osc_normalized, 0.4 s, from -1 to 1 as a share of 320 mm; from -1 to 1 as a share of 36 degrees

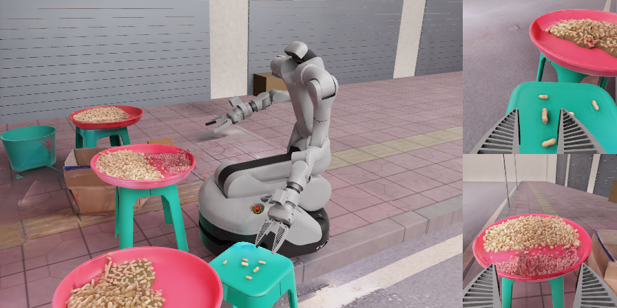R 359 -247 622, 93 3 -35, 4 -100 1, 119. L 409 590 403, 65 46 -61, 58 -82 0, 60. Camera 956 1752 1231, -32 -88 -34, -94 34 0

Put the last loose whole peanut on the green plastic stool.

[0.000, 0.000, 0.000, 0.000, 0.000, 0.000, -0.99, -0.105, -0.076, 0.056, -0.002, 0.001, 0.002, -0.01]
